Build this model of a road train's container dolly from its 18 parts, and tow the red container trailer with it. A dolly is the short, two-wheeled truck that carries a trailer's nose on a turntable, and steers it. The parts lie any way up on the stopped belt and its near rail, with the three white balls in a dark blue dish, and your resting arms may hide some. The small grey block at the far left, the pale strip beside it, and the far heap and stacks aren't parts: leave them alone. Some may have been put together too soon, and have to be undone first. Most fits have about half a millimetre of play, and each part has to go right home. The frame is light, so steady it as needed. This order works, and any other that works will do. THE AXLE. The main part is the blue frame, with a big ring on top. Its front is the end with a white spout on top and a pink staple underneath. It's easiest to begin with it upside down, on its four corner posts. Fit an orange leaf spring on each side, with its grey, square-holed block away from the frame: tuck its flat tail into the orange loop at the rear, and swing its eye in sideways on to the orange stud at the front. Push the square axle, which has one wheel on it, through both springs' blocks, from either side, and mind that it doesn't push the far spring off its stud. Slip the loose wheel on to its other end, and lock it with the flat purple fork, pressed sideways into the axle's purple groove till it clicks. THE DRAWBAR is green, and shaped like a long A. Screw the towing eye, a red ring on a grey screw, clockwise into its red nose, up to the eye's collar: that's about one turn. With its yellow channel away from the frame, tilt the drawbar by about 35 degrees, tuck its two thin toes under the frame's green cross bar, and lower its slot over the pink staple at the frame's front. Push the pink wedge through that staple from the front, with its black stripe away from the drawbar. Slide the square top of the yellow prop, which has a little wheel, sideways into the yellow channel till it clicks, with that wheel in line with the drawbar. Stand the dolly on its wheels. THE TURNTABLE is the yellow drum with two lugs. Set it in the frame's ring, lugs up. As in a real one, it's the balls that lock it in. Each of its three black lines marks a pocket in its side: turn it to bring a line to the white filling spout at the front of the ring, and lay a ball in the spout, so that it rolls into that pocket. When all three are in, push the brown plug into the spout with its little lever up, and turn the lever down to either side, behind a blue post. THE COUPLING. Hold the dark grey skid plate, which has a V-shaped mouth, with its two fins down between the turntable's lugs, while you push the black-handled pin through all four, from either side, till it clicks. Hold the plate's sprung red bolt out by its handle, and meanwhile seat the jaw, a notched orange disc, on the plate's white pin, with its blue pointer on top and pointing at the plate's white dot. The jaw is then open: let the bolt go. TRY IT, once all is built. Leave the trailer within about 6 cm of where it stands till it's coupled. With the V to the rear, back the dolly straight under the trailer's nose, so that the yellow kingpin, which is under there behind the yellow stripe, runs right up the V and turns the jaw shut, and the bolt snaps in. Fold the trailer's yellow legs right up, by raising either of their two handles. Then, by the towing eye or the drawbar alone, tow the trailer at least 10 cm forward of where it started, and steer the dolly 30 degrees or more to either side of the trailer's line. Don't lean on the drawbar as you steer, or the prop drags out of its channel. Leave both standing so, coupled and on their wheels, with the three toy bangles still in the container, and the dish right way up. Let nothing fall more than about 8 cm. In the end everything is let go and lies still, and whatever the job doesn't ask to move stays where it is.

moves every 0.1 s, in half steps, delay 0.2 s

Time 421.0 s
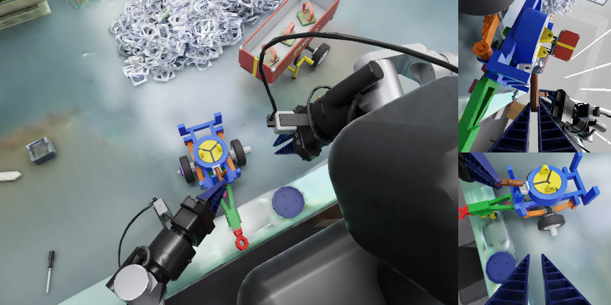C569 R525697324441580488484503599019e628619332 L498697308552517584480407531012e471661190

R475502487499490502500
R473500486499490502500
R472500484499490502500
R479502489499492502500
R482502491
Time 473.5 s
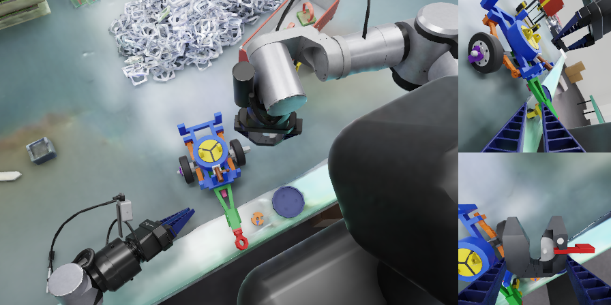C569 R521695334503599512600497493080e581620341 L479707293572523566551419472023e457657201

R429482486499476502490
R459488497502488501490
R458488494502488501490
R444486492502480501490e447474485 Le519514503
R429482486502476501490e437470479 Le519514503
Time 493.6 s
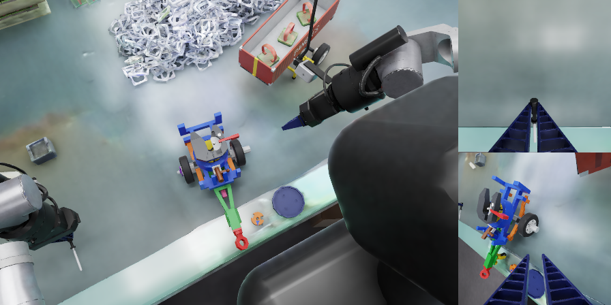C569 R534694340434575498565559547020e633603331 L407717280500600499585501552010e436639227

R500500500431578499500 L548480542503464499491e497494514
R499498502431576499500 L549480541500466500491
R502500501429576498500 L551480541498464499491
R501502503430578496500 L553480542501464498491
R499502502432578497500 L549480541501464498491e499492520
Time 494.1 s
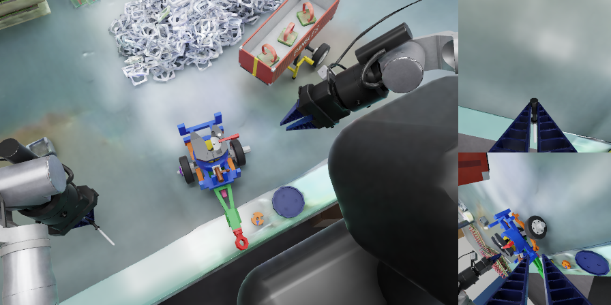C569 R534694340433574497566557451020e634605331 L420713290501600499562500579010e437640232

R470498494449546503500e493524505 L549478541500466500491e496486521
R442496486466514510500e481552511 L545478539499466502491
R427494490470508511500 L552480540500466500491
R428496495470508510500 L551480541501464498491
R428496492469508509500 L551478541501464498491e498484526
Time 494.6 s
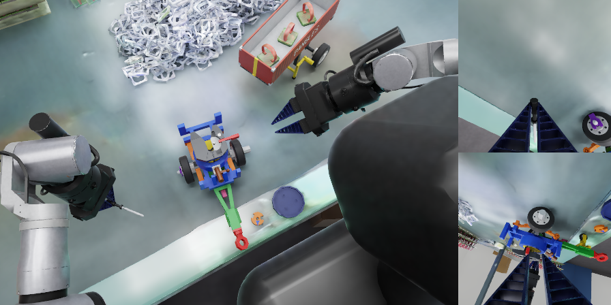C569 R524694339429570489538525411020e631611332 L432709299502600498530501595011e439640238

R428496492469508509500 L549478541500464500491e494476526
R457496496481504506500 L545480539499466502491
R487498503 L552480540500466500491
L532486525500480500491
L527488522502484501491e492476516
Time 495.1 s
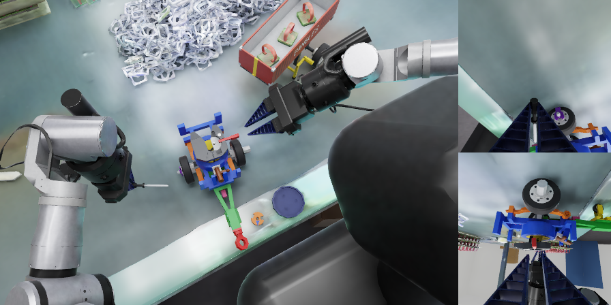C569 R512693337425563480533509406020e623620335 L445704308503600498495502600011e440638245

L529488523500476500491e489470517
L529486523499480502491
L517492515500490500491
L514494512500492500491
L514492512500488500491e493476510
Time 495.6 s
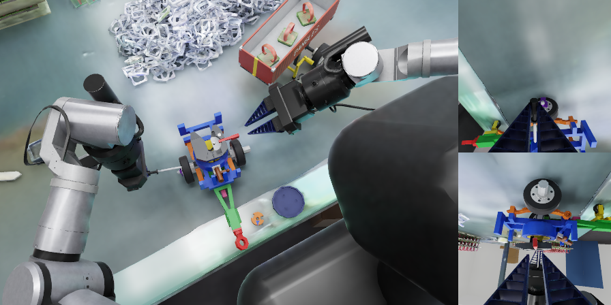C569 R511693337425563480533509406020e623620335 L452702313504600499480502598011e440635250

L518492514500490500491e490470511
L508492511499492502491
L511494510500492500491
L512494508500492500491
L510494507500494500491e495482506
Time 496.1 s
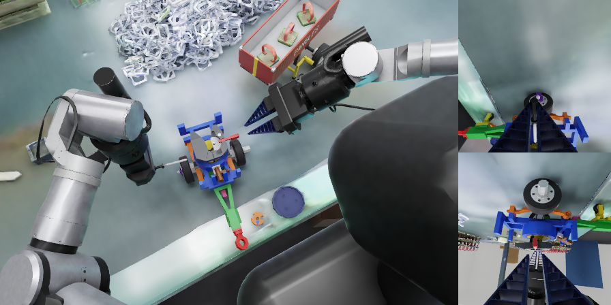C569 R511693337425563480533509406020e623621335 L455701316504600498470503595011e440632252

L511494510502494501491e492476507
L504494506
L505496503
L501496503
hold
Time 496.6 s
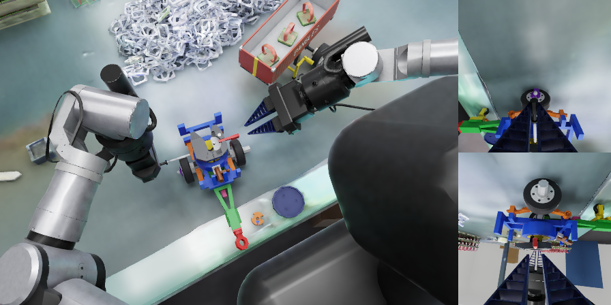C569 R511693337425563480533509406020e622621335 L457700317504600499466502594011e440630254

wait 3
R487512495
R475520492
R479520494
R483516498
R485514499
R486512497
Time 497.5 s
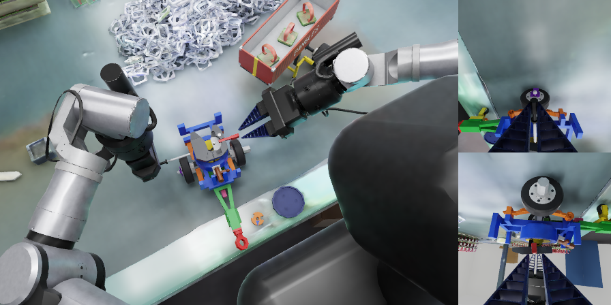C569 R507696336425563479533509406020e619624336 L457700317504600499466502594011e439630254

R489510499
R489510499
R491508500
R491508500
R491508500
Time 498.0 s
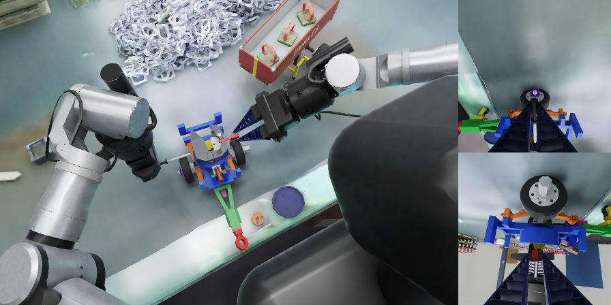C569 R504699335425562479533509406020e616626336 L457700317504600499466502594011e439630254

R494506499
R497504501
hold
hold
hold
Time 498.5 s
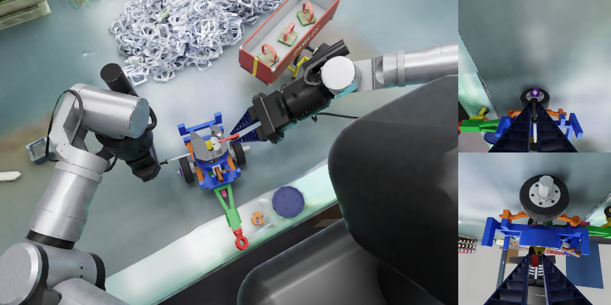C569 R503700335425562479533509406020e615627336 L457700317504600499466502594011e439630254

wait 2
R500500500501500498480
R500500500501500498480
R501498498500498500492
R502498501500500500494
R499500502500500500494
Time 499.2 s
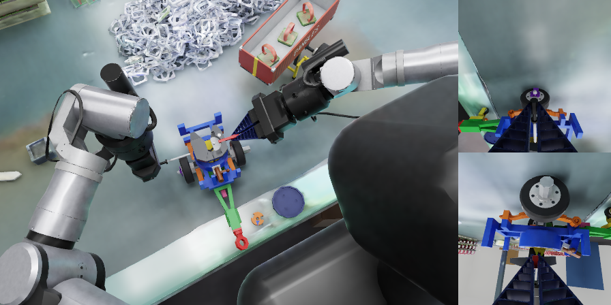C569 R503700335425563479534509406007e614626337 L457700317504600499466502594011e439630254

R500500500500500500494
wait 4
R499498502487502495494
R498496504473502491494
R496496507485502495494
R498498508
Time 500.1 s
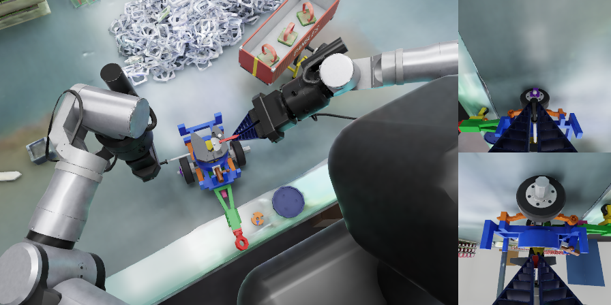C569 R503700334427563473533498406007e614626337 L457700317504600499466502594011e439630254

hold
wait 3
L502506501
L504510502
L506514501
L504516500
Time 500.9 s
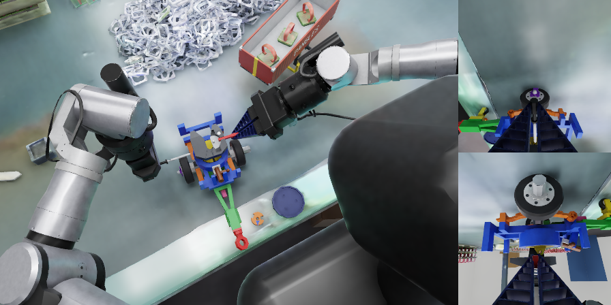C569 R503700335427563473532497405007e612627337 L457700318504600499466502594011e440629254

L504514500e498490504
L501508498e496488503
L496502500
hold
hold
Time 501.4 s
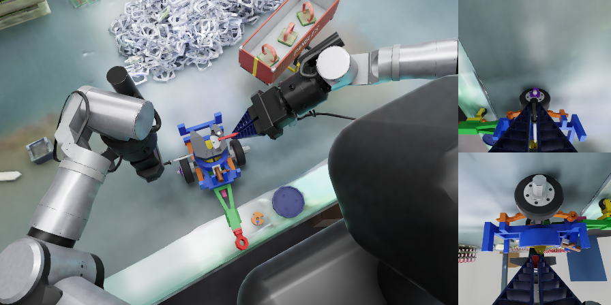C569 R503700335427563473532497405007e612627337 L458702318504600499466502594011e440629254

hold
hold
L502502501500502500491
L504502502
hold
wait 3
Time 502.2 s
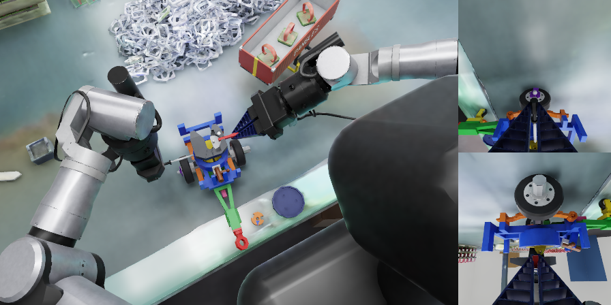C569 R503700335427563473532497405007e612627337 L458703318504600499467502594011e440629255

L504500500
L510500503
L513500505
L513500505
L513500502
L513500502
L514498503501502498491e497490505
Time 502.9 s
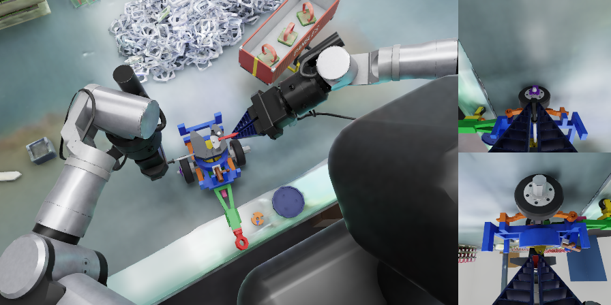C569 R503700335427563473532497405007e612627337 L461703319504600499466502594011e441629256

L513498505e497488505
L510498503
L513500502
L516500504
L516500504501502498491
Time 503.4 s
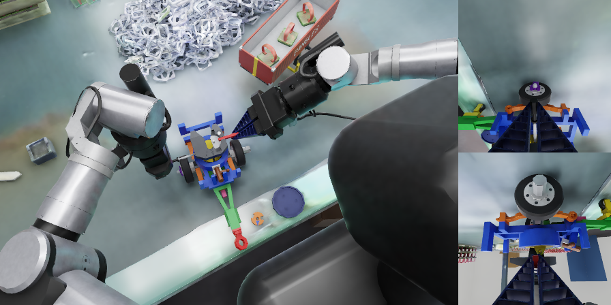C569 R503700336427563473532497405007e612627337 L463703320504600500467502594011e441628257

L514500503
L514500503
L516500504
L516500504
L516500504
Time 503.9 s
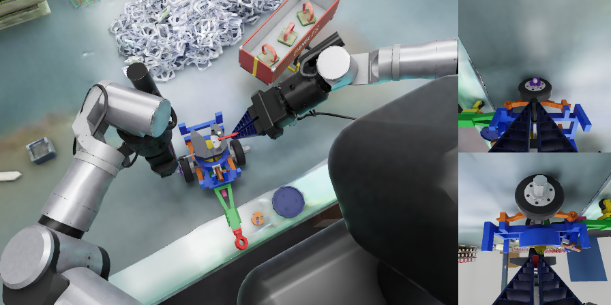C569 R503700336427563473532497405007e612626337 L466703321505600500467502594011e442628258

L514500503
L508500502e498490504
L504500500e496490503
hold
hold
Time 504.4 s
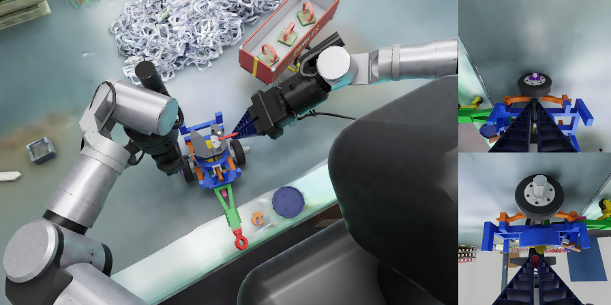C569 R503700336427563473532497405007e612626337 L469703322505600500467501595011e442628260

hold
L504500500
L510500503
L514500503
L514498503
L513498505
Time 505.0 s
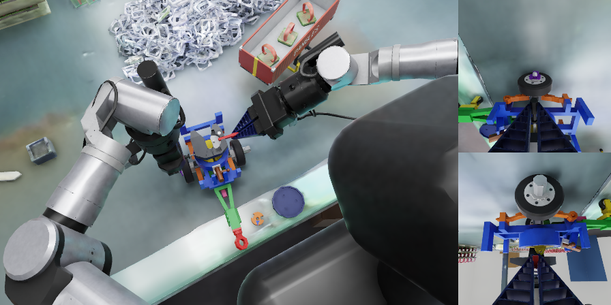C569 R503700336427563473532497405007e612627337 L470703322505600500467502594011e443628260

L515500505
L515500505499502502491
L515500505
L513500505
L512502504
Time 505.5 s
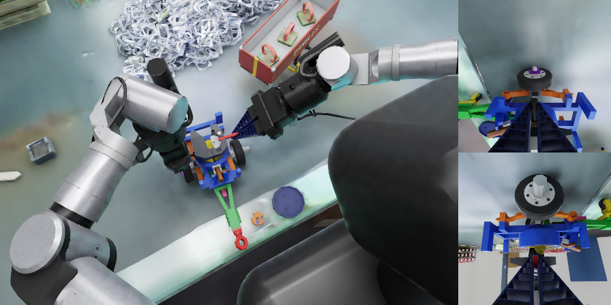C569 R503700335427563473532497405007e612627337 L473703323504600500468502595011e444628262

L512502504
L516500504
L516500504
L515500505e505490512
L515500505e507490513
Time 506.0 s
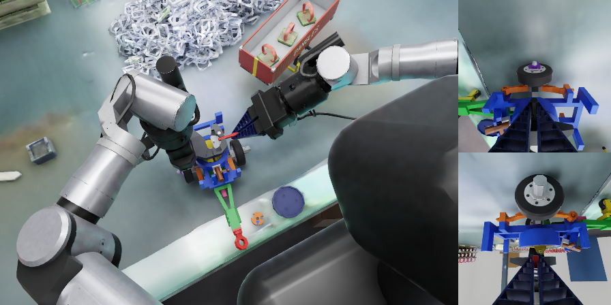C569 R503700336427563473532497405007e612627337 L476703324503600499467502595011e446628264

L500500500500500500491
hold
hold
hold
hold
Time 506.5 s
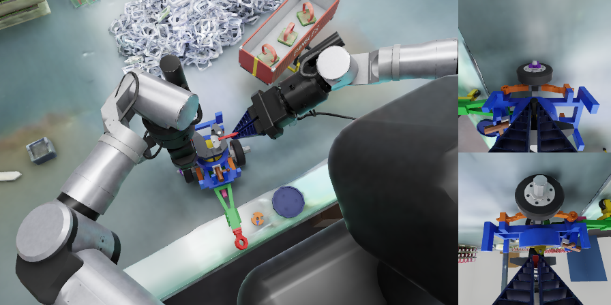C569 R503700336427563473532497405007e612626337 L476703324503600499467502594010e446627265

L502500501500500500518
L502500501500500500518
L502500501500500500513
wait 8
L498480499
L496460500
L496448503
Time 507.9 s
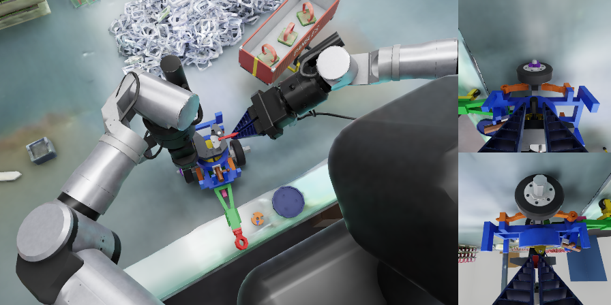C569 R503700335427563473532497405007e612627337 L476702324503600499467502594027e446626265

L497450501
L522460484502514501537
L545470469502528501537
L559482458500530500523e494478499
L556490456500526500500e493478501
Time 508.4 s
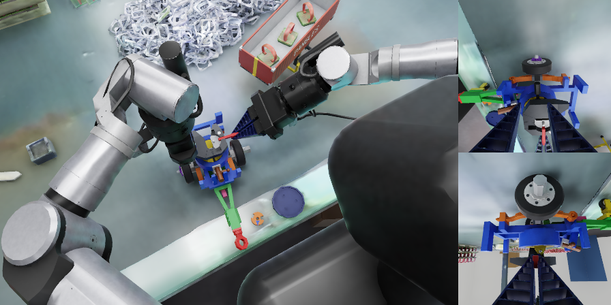C569 R503700335427563473532497405007e612627337 L480691321502600499476501597059e444621265

L549492460501522503500
L552496459502520501500
L556498456502522501500
L553502457500520500500
L528502476500556500500e505482512
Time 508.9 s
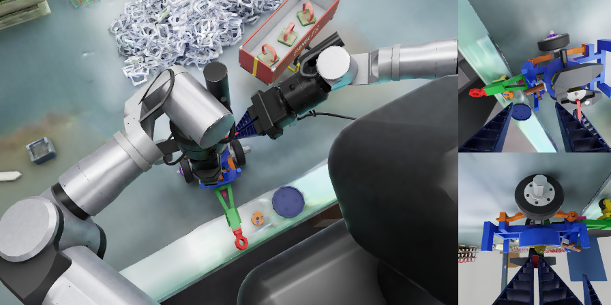C569 R503700335427563473532497405007e612627337 L494689311502600500495500600063e444618266

L506502492500592500500e504474511
L496500500502600501500
L498500499502600501500
L500500500501600498500
L500500500501598498500
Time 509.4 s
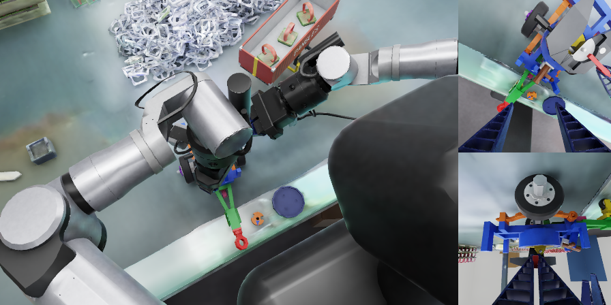C569 R503700335427563473532497405008e612627337 L497689308501600500567499575063e445616268

L500502500500598500500
L503500499502600501500
L500500500502600501500
L498500499501600498500
L501502498501600498500
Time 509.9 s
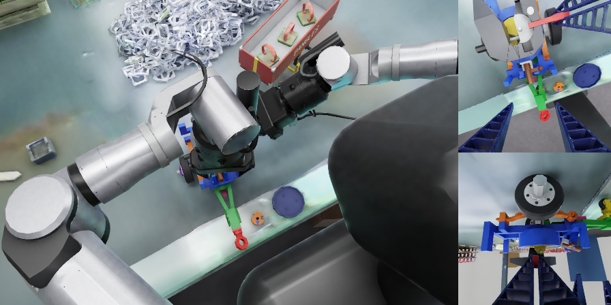C569 R503700335427563473532497405008e612627337 L497689308501600499599499489063e447614271

L501502498502600501500
L523502480502564501500
L548504462500530500500
L559506454500524500500
L537504472500516500500e515490514
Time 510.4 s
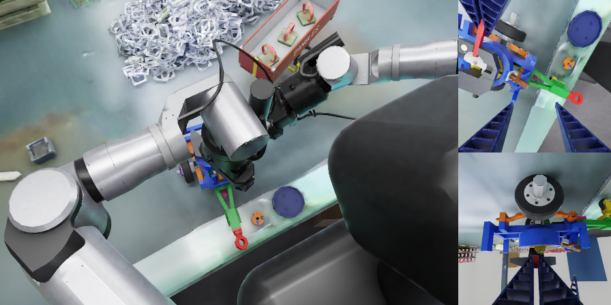C569 R503700335427563473532497405008e612627337 L502689304501600499570498429063e449613273

L533520474500514500500e517498515
L538536470501516503500
L548544459499520502500
L530530472498512499500
L519538480498510499500
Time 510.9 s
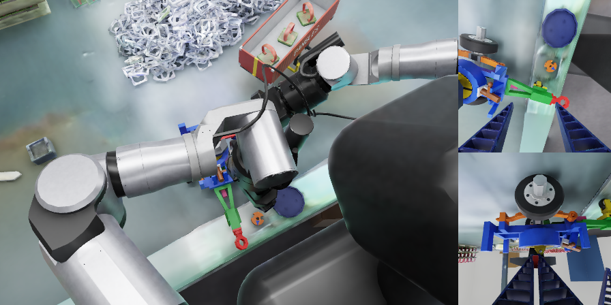C569 R503700335427563473532497405008e612627337 L513695297500600500559500419063e455615277

L518558482500510500500
L521566477498510499500
L513546484497508501500
L507538490
L505538494500504500500
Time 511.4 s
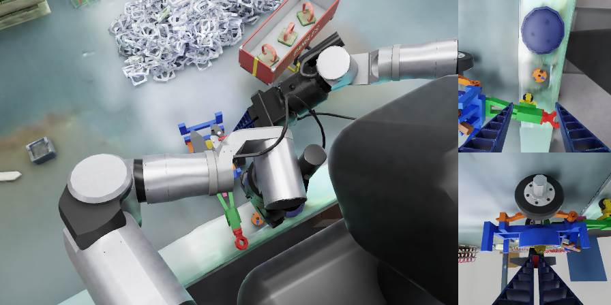C569 R503700335427563473532497405008e612627337 L518707293500600499552499414063e459622278

L502538492
L503530495500504500500
L503524495
L503520495
L502518496
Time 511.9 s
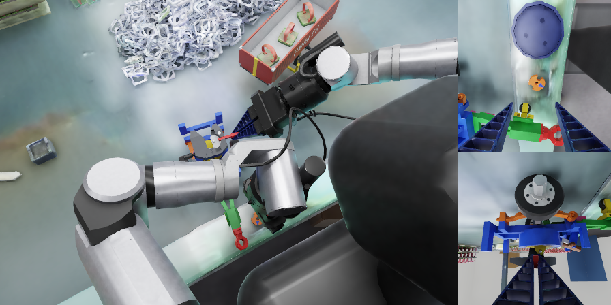C569 R503700335427563473532497405008e612627337 L519715292500600500549500413063e461627278

L502516496498502499500
L500514496
L500514496
L502514496500502500500
L502508496
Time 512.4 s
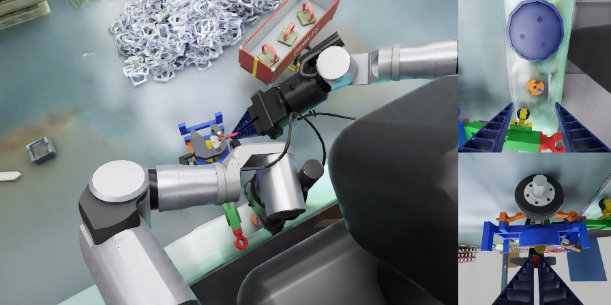C569 R503700335427563473532497405008e612627337 L519718292500600500548500412063e462629278

L501504498
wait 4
L499520497
L499534497
L498530495
L499524497
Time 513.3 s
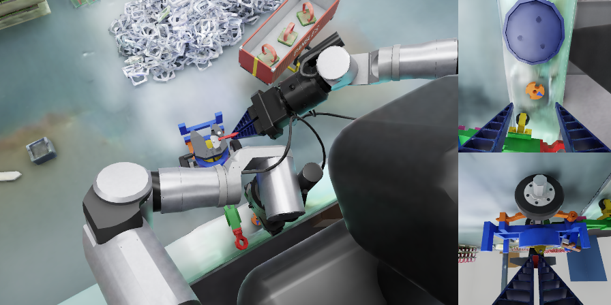C569 R503700335427563473532497405008e612627337 L519723291501600500547500412063e462631277

L498522499
L498520499
L498514499499498502500
L498512499
L498512499
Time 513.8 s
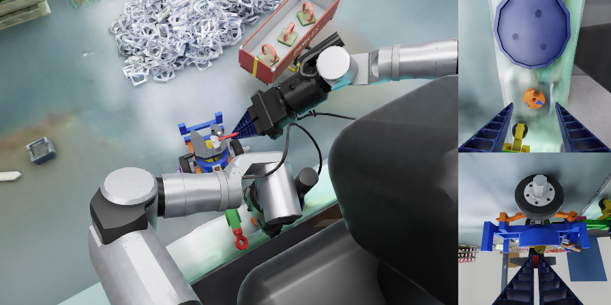C569 R503700335427563473532497405008e612627337 L519728291500600500548499412063e463634276

L500514500
L501514498
L500508500
hold
hold
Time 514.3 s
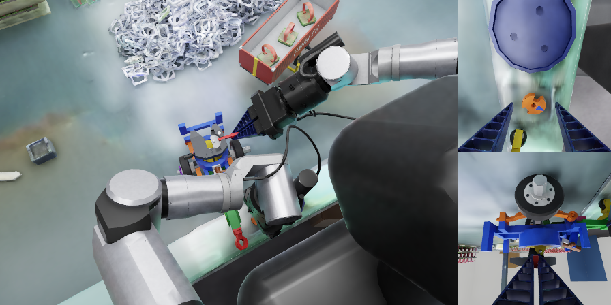C569 R503700335427563473532497405008e612627337 L519731291500600499548500412063e464635276

hold
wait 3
L500500500500500500460
L500500500500500500460
L501500498500500500460
L501500498500500500468
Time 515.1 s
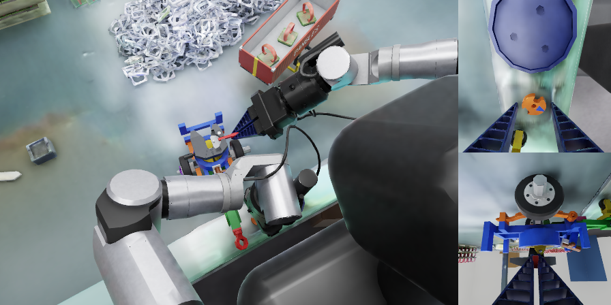C569 R503700335427563473532497405008e612627337 L519731291500600499548500412033e464635276

L498500499500500500468
L498500499500500500468
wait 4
L500468500
L502438501501498498490
L501408512503486499490
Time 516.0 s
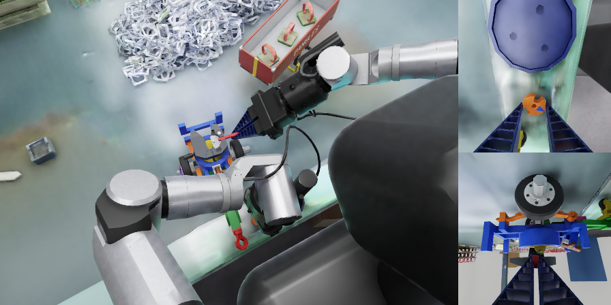C569 R503700335427563473532497405008e612627337 L519729290499600499548499413033e463633276

L496396512503474499490
L495392518503468499490
L494398517500466500490
L492414521501464498490
L490428524503464499490
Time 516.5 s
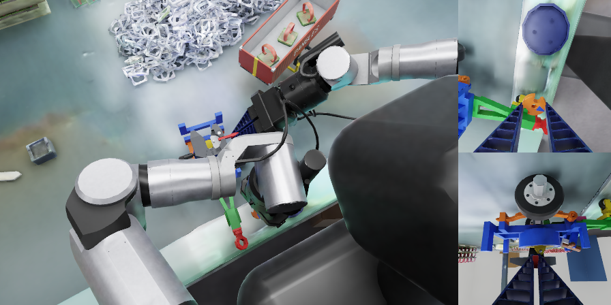C569 R503700335427563473532497405008e612627337 L517704292500600499568499427033e459623278

L487444525502462501490
L486454527502462501490
L484462528500462500490
L483464529500462500490
L483470529500462500490e491464500
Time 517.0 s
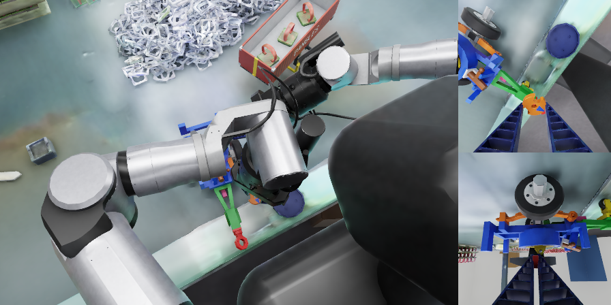C569 R503700335427563473532497405008e612627337 L514690298501600499589499454033e456616278

L483476529500462500490e491464500
L480482530502462501490
L481488529500462500490
L481492529500464500490
L481496529500462500490
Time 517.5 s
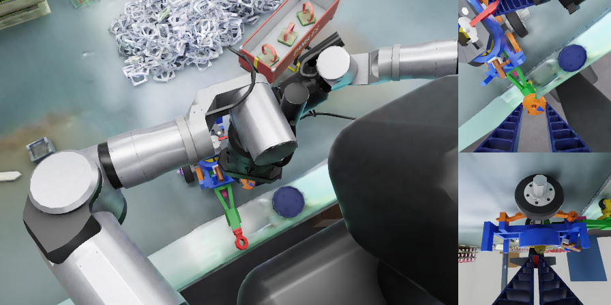C569 R503700335427563473532497405008e612627337 L510685304501600499599499488033e454610277

L482498527500462500490
L482498527500462500490e498486499
L484498528498462499490e498484499
L480498530499462502490
L480498530500460500490
